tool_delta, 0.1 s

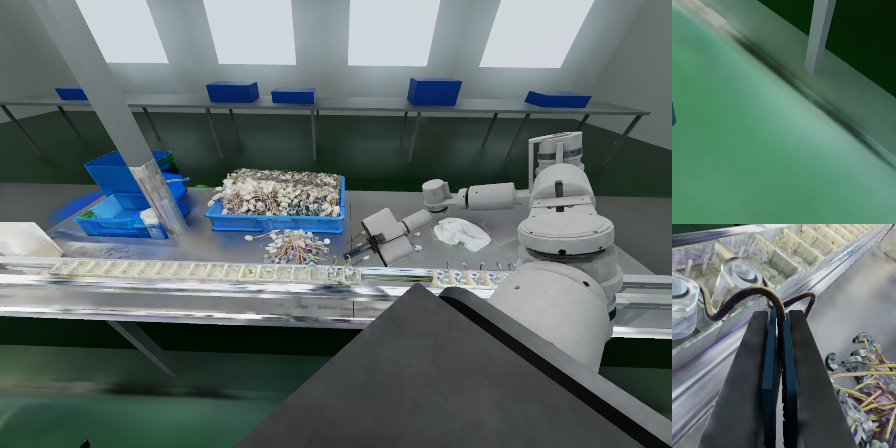R 41 513 493, -89 34 -30, -44 -48 76, 2. L -648 779 69, -49 67 56, 75 0 66, 94. Base. Head -40 38. Camera 668, 1 62 79, 100 -1 0

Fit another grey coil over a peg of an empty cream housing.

R494499502500500500498 L500500500500500500500 B500500500
